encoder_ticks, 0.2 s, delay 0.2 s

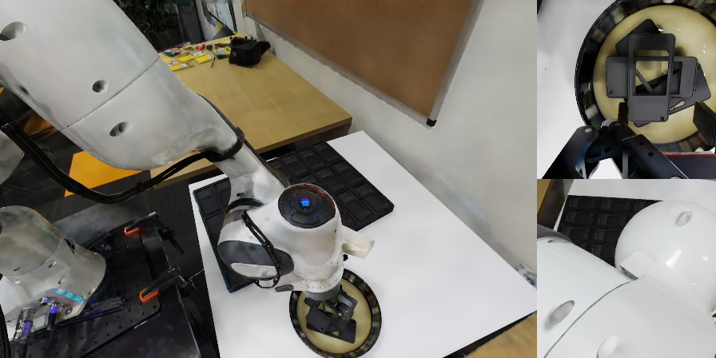R joints -38 33 0 -124 1 164 122, 461 -357 98, 9 -6 -99, 31 -95 8, 63. Camera 304 -496 696, 31 63 -71, 85 -52 -10
1619,2428,2046,634,2058,3917,3433,63

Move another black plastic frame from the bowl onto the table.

1622,2431,2047,638,2059,3915,3443,64
